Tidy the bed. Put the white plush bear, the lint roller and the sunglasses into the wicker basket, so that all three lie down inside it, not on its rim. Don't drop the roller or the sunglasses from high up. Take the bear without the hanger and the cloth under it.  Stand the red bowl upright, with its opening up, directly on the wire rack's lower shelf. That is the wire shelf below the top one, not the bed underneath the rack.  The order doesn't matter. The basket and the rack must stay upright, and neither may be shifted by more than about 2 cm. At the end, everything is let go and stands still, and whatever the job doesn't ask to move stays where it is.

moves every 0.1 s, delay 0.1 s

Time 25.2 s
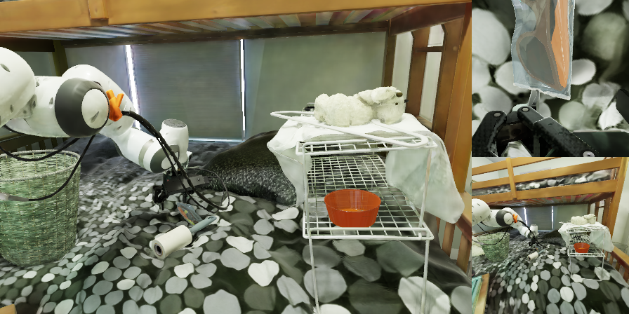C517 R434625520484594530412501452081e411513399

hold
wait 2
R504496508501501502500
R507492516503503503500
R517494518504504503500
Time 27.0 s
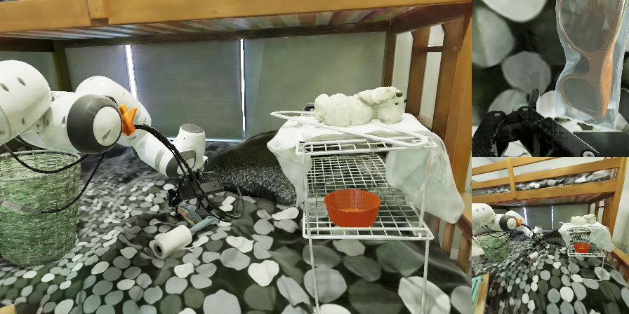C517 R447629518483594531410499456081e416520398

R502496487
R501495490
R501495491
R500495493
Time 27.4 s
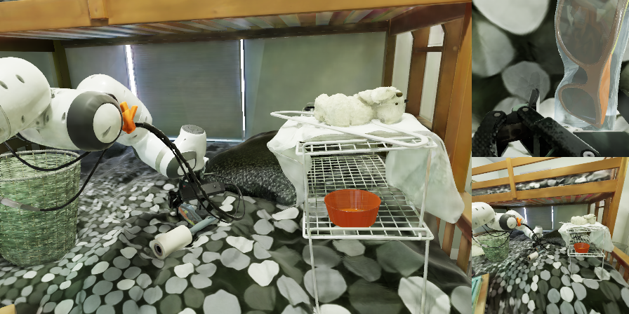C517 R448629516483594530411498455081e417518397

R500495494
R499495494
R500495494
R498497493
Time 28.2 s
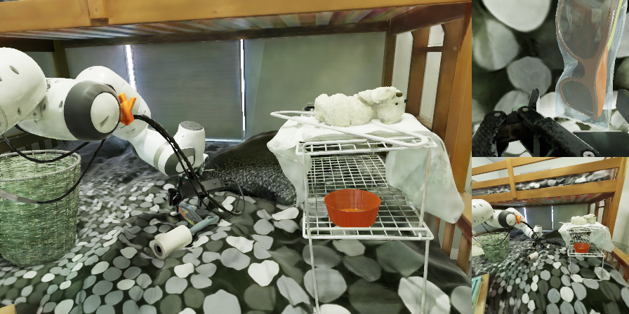C517 R448627515485594531410500456081e417514397

R499504499
hold
R501499503
R501499503
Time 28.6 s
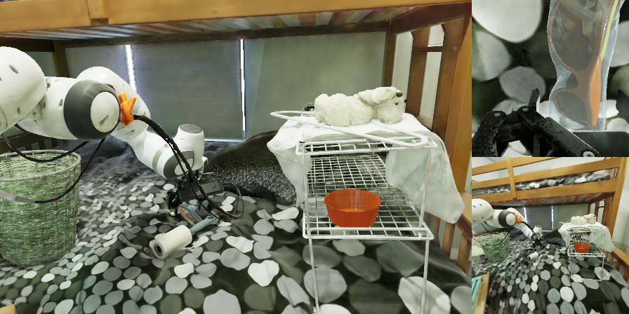C517 R448627514485594531410500456081e417514397

R501499503
R501500503
R500500503
R500500502
R500501502
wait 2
R500502501
R500502501
R500506502
R499509503
R499509502
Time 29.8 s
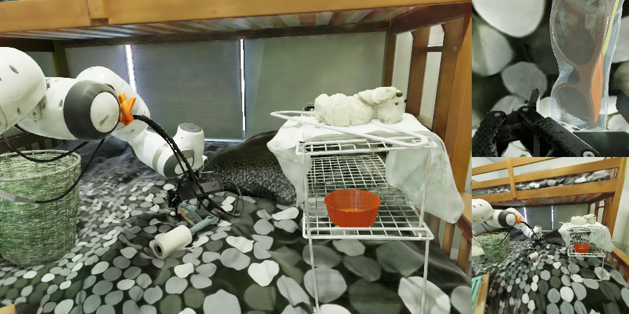C517 R448628515485594531410500456081e417514397

R500507502
R500504501
hold
hold
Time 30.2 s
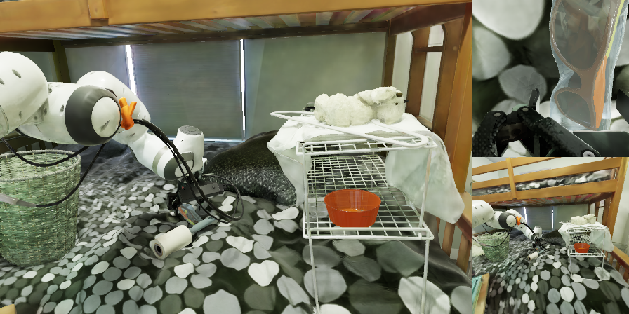C517 R447629515485594531410500455081e417516397

hold
hold
hold
hold
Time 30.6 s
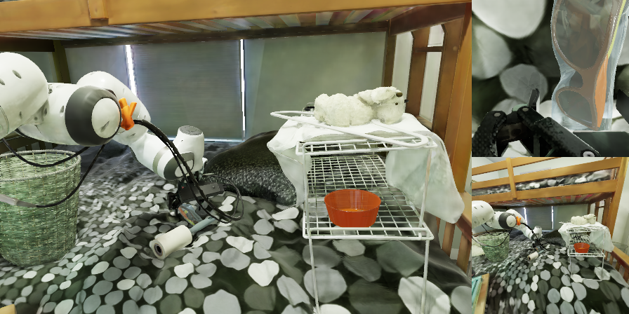C517 R447629515485594531410500455081e417516397

hold
hold
hold
hold
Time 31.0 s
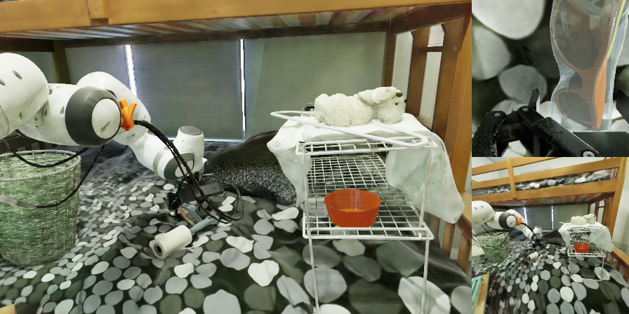C517 R447629515485594531410500455081e417517397

R501500500499500500460
R501499499500500500460
R501499500500500500460
R501499500500500500460
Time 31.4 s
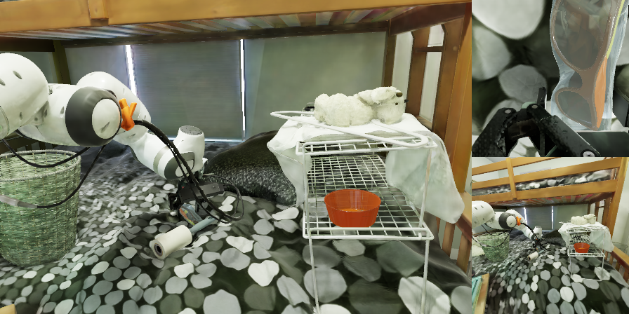C517 R447629515484594531410500456055e417517397

R501499500500500500460
R501499500500500500460
R499486499500500500460
R498473498500500500460
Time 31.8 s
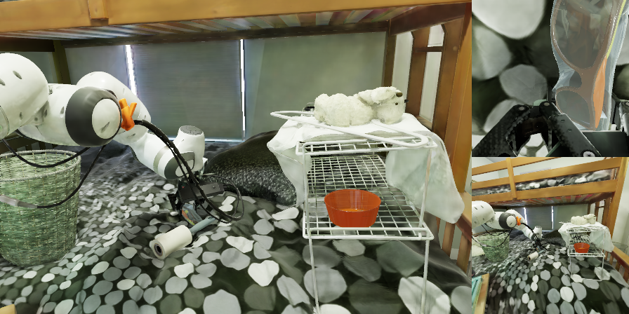C517 R447629515484594531410500456050e417515397

R494446496
R490423492
R480408482496499500490
R472403473494499500490
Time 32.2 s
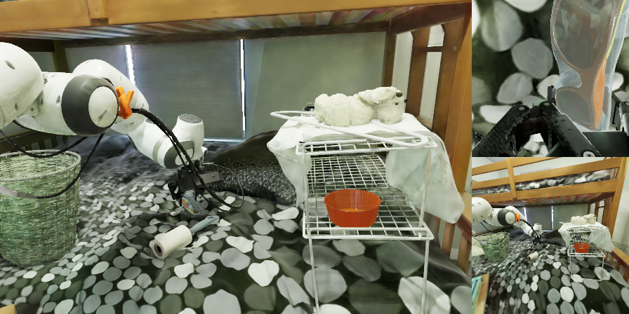C517 R447613519485593533410501456050e415506396

R462406463492499499490
R455413456490499499490
R450419451489499498490
R448422449489499498490
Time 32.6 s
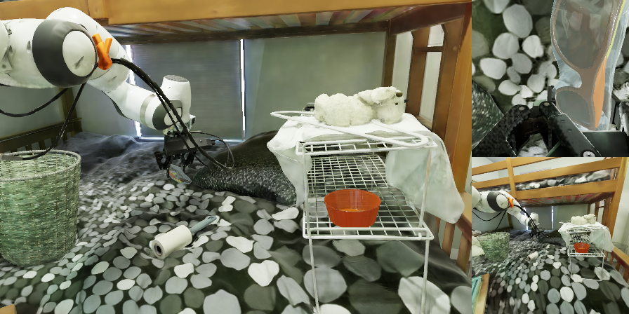C517 R437586514485595526411498455050e410486390

R449424449490499498490
R449424449490499498490
R448427448490499498490
R446429448490498498490
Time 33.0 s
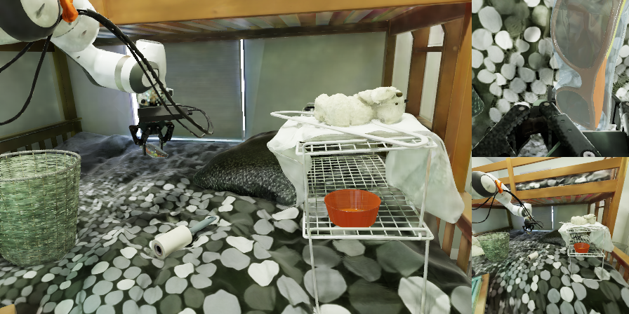C517 R422563504487598517411495455050e402470381

R441436447490498498490
R437442446490498498490
R431453445490498498490
R427461443491498498490
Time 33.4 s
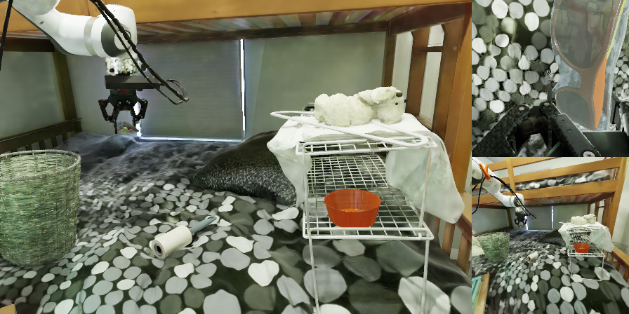C517 R404544493488599506411492455050e395459371

R423472442491498497490
R422480440491498497490
R421490439492498497490
R421496439492498498490
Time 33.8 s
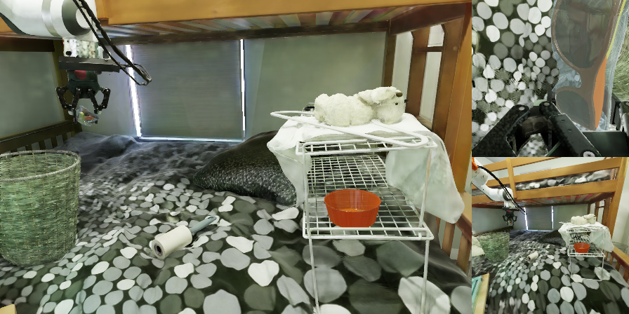C517 R381536479490599496411489455050e389453363

R432500445493498498490
R442501450494498498490
R458501460496498498490
R469501467498498498490
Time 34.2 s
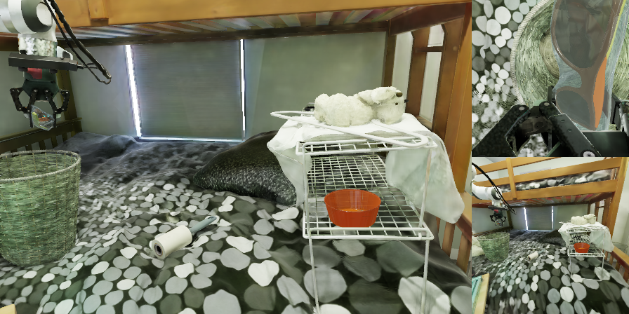C517 R361536467491599489412487455050e385450357

R480501475
R487500480
R493500484
R496500488
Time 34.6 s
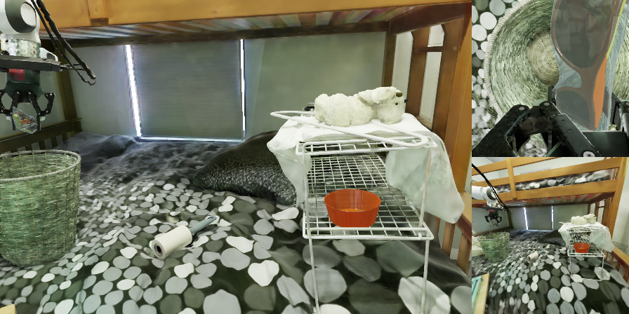C517 R356536463491599487412487455050e384449355

R497500489
R497500490
R497499491
R497499491
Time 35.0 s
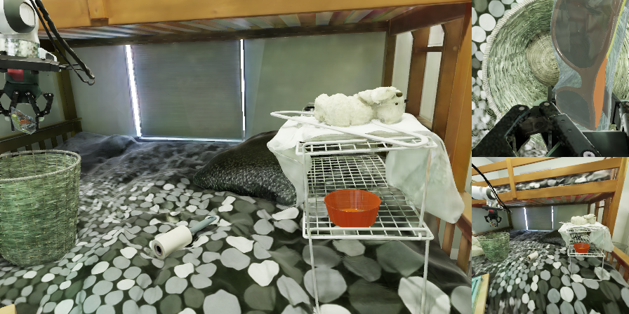C517 R356537462492599487412487455050e384449354

R498499492
R499499495
hold
R501501502
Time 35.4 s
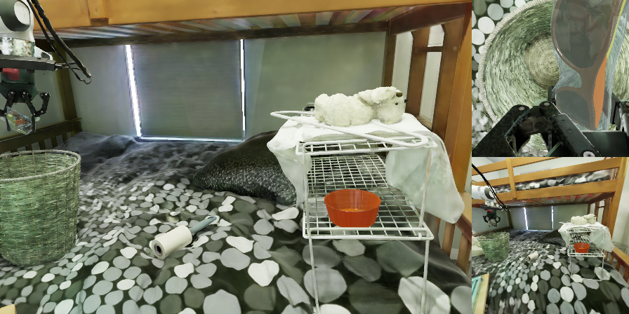C517 R355536459493599488412488454050e384448352

R501502503
R501502504
R501501503
R501500503
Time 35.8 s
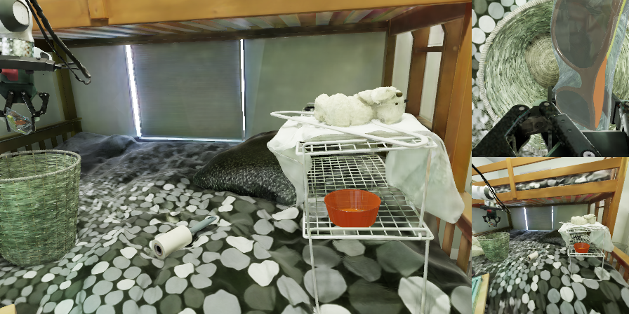C517 R355536459493599489412488454050e384448351

R500500502
R499500502
R499500502
R499500502
R499500502
R499500502
R498515505499500501490
R497530507500500502490
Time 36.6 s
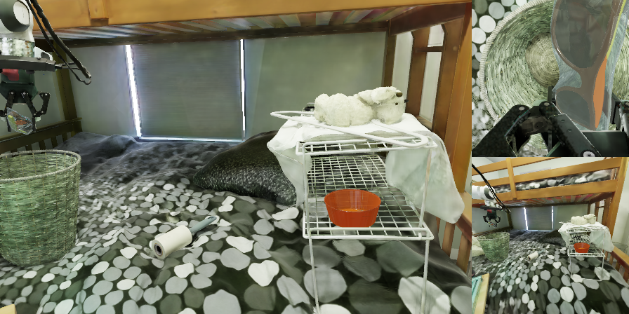C517 R355536460492599489412488454050e384448352

R496543509
R497538506
R496540504500499503490
R495540503500499503490
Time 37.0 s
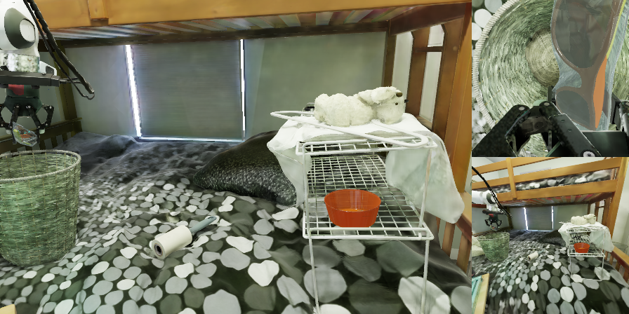C517 R354549463491599489412487454050e384450357

R493544503500499503490
R493534501
R491536500
R488537500500500503490
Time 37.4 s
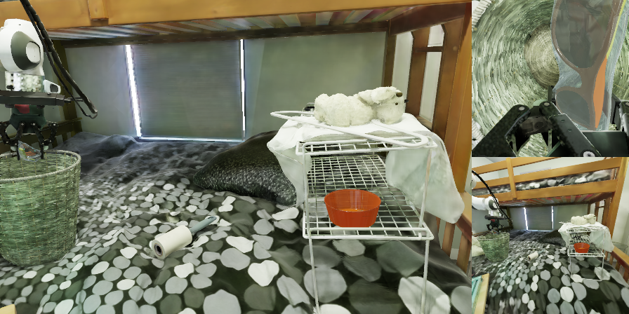C517 R353559464490599489413486453050e384452361

R486543500
R489534499
R487536498
R486537498
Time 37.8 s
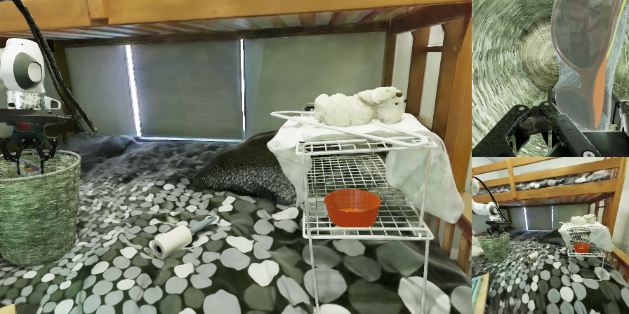C517 R350570465489599489413485453050e383455366

R483542497
R486533496
R487536496
R488539496
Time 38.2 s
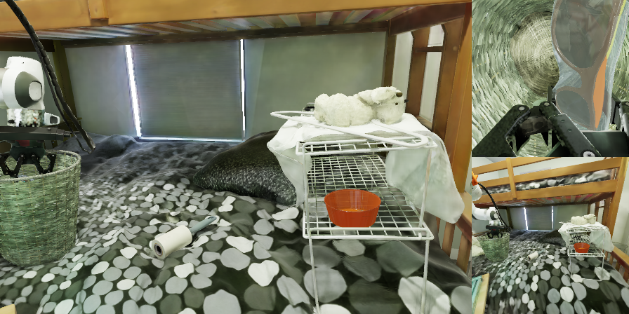C517 R346582465487599489414483452050e383459371

R487544496
R490536496
R492538495
R493540495
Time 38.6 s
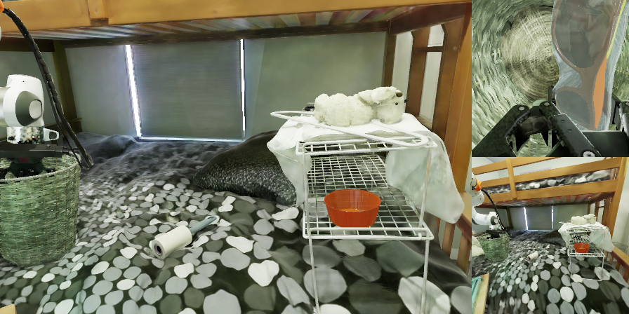C517 R343592464487598489414483452050e382463376

R494542495
R495536495
R496533495
R497528496
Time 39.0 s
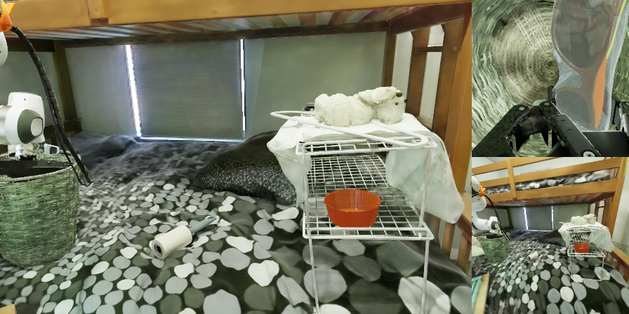C517 R342603463486598489414483452050e381467380

R498525496
R498522497
R498519497
R499516497
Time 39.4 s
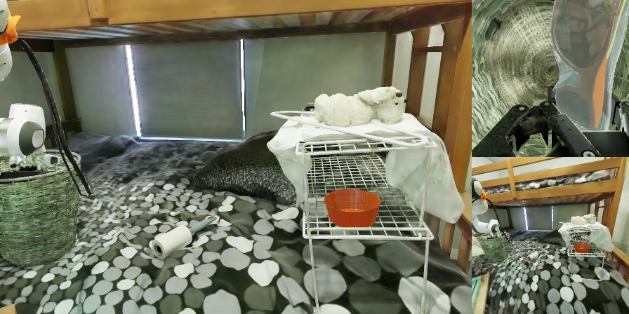C517 R341610462486598489414482452050e381470383

R499514498
R499512498
R499512499
R500512499
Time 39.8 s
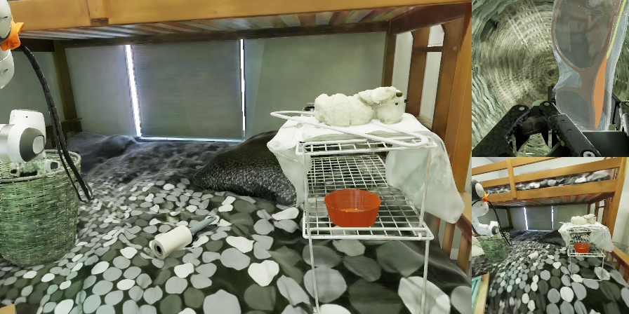C517 R340612462486598489414482452050e381472384

R500510499
R500508500
R501505500
R501503500
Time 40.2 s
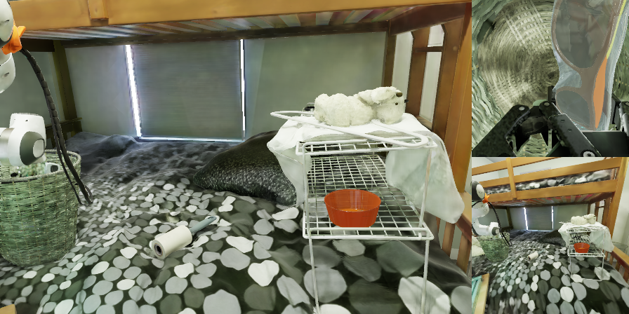C517 R340614462486598489414482452050e381473385

R501503500
R501503500
R501503500
R501502501
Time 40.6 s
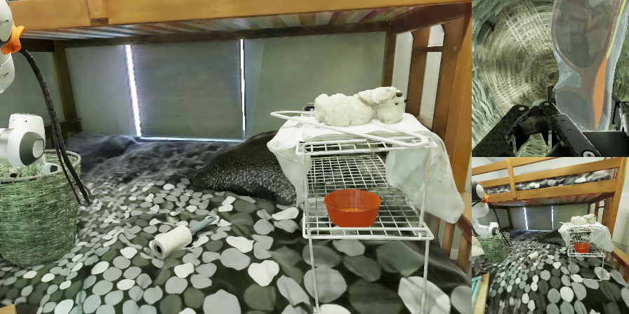C517 R340614462487599489413484453050e380473385

hold
hold
R501500500500500500517
R500500500500500500517
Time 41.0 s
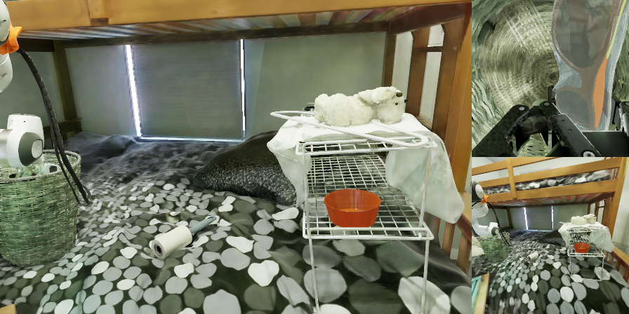C517 R340615462488599489413484454050e379473385

R500499499500500500517
R500499499500500500510
R500499499
R500499499
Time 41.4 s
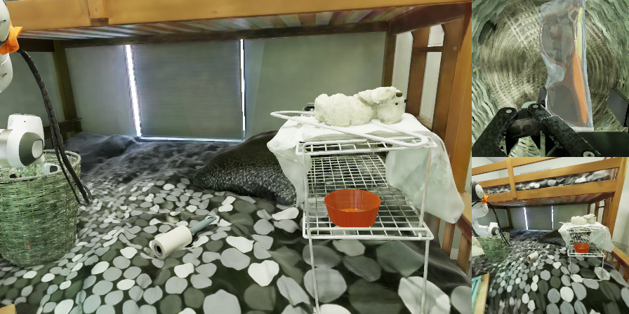C517 R341615462488599489413484454067e379472385

R500499499
R501486500
R502472501
R505444502
R508421501
R515404498
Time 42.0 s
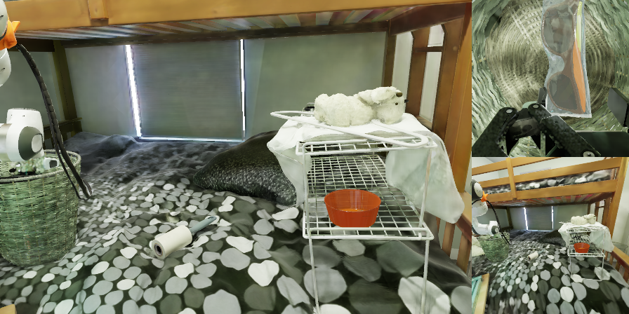C517 R341606465489599491413486453066e380468381

R520397494
R526399490
R529403487497500502500
R527406484497499503500
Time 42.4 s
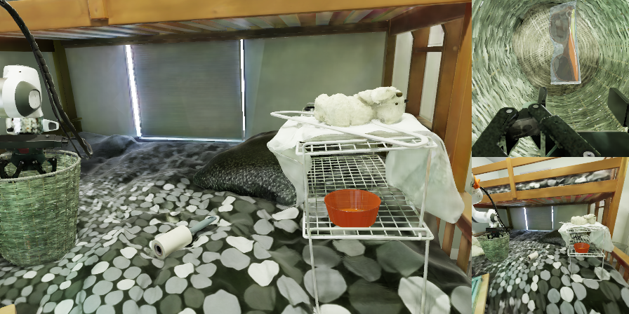C517 R349573467491599492412488455066e383457368

R523407482497498504500
R526412478498501503500
R530417474499503503500
R550443474501510502500
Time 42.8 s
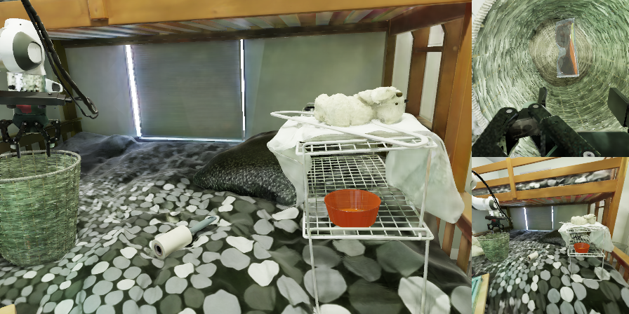C517 R359548465491599493410489458066e386450356

R568467474502515501500
R582488474502520500500
R588500473503523500500
R586508476505525500500
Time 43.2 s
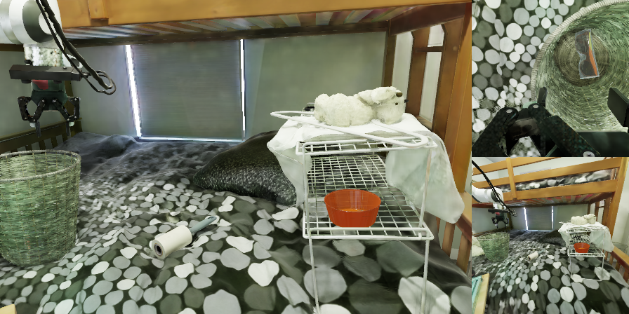C517 R381542461493600497404492473066e388446347

R583513478507526499500
R578524479507527498500
R575534479508528497500
R568549481508529496500
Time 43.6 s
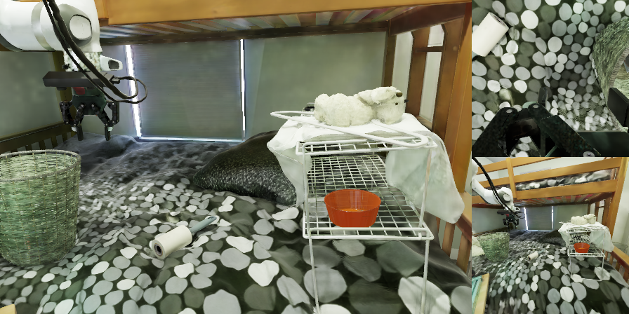C517 R408548458496600506400496500066e391445342

R562560482508530495500
R552571484507529495500
R544579487507528496500
R539584490506528496500
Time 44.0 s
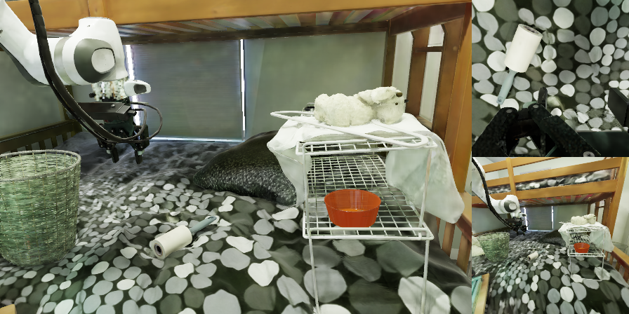C517 R426566455504599514405500530066e395446346

R538587491506528497500
R534578493506525497500
R530569495505521498500
R523552496504516498500
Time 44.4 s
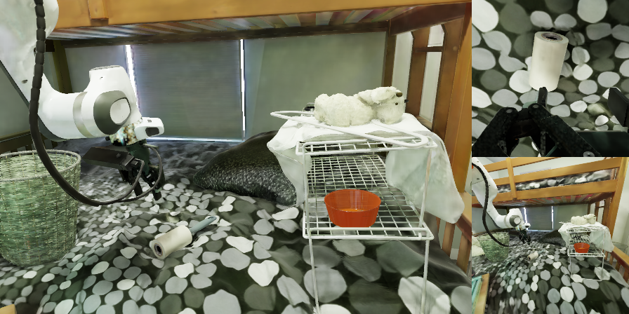C517 R437590452513597518416501554066e401452357

R516539498503512499500
R510524500502508499500
R506515501501506499500
R505507502501504499500
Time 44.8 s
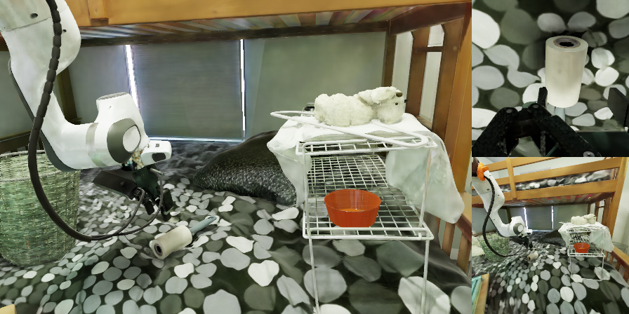C517 R441600451516597519423500563066e403456365

R503504502
R503502501
R503502500
R503502500
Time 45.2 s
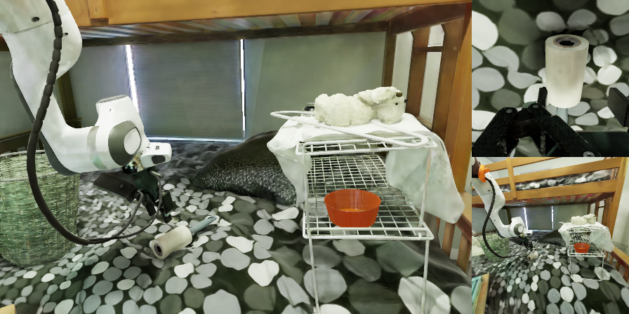C517 R441600452516597520424500565066e403457366

R502502500
R502502500
hold
hold
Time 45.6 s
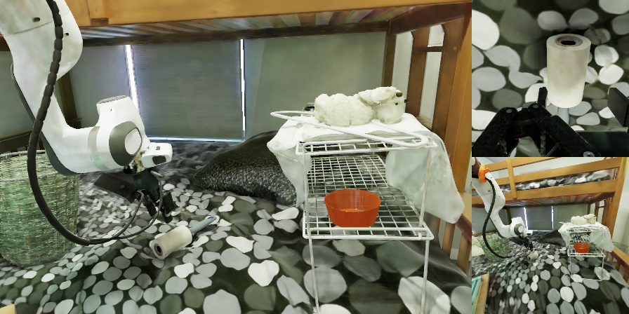C517 R441601452517597520424500565066e403457366

hold
hold
hold
hold
R502514502502499498522
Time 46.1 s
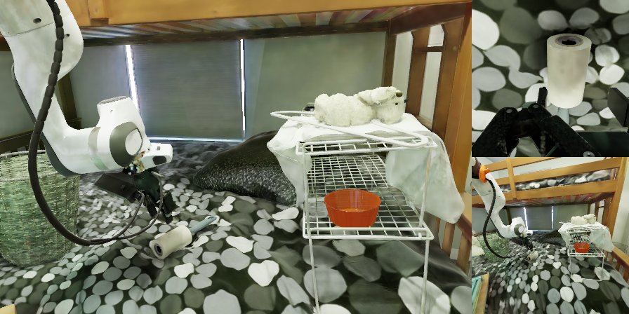C517 R441601452517597520424500565066e403458367

R504529504505498496522
R504532504504498496519
R504539504503498497510
R505538505502499498500
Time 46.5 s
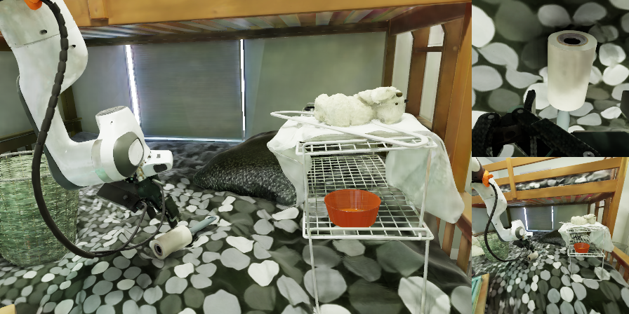C517 R443609453520595524422500563089e403463374

R507534508503499498500
R506524508
R506521508
R505517507
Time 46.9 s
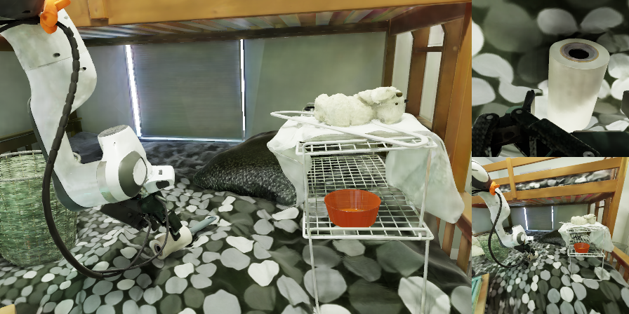C517 R444617454521594526422500562089e403469380

R505515507
R505514506
R505513505
R505512504
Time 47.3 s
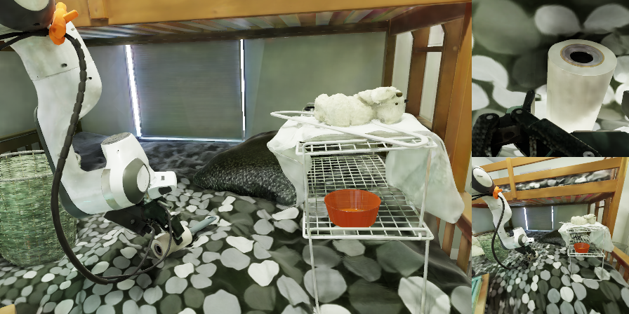C517 R444621456521594526421500562089e403472383

R505511503
R505510503
R505509502
R504506502
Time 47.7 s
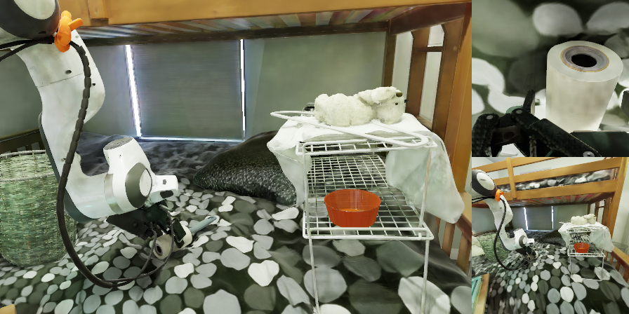C517 R445624457521594526421501562089e404475385

R504504501
R503502500
R503501500
R503501499
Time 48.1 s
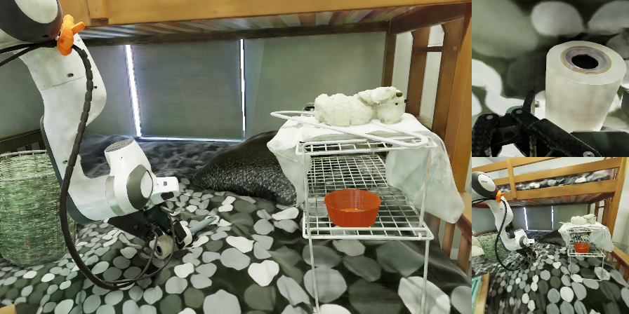C517 R445624457522594526421501562089e404476386

R503501499
R502501499
hold
hold
hold
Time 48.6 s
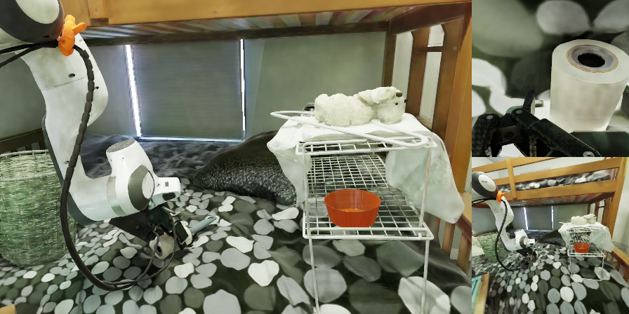C517 R446625457522594526422500562089e405476386

hold
hold
hold
hold
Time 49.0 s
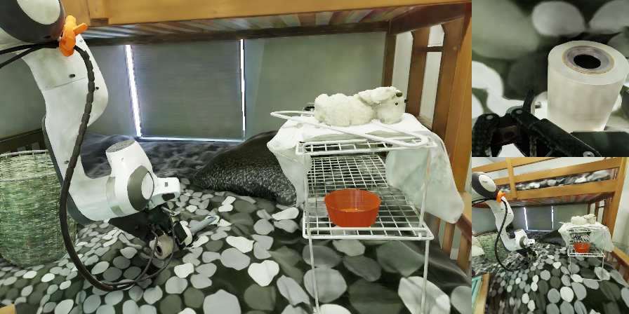C517 R446625457521594527422500563089e405476386

hold
R501499499499499500460
R501499499499499500460
R501499499499499500460
